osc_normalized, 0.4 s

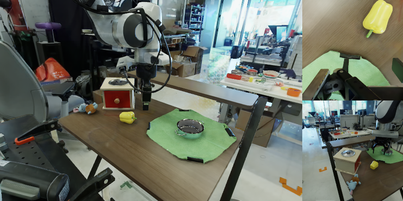R 657 103 88, -3 1 -100, 61 79 -1, 72. Camera 244 -343 379, 65 64 -41, 72 -70 3

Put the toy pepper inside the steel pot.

[-0.104, 0.141, -0.004, -0.002, -0.010, -0.195, -0.60]
